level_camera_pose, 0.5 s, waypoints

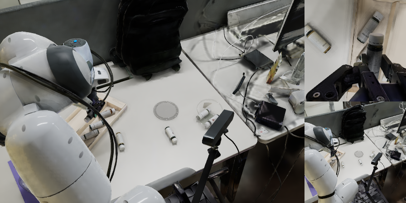R -240 879 718, 0 100 -2, -90 1 44, 24. Camera 1002, 0 75 66, 100 0 0
R440720430500600498410501544024

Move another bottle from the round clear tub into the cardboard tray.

R413726433500600499414500552012
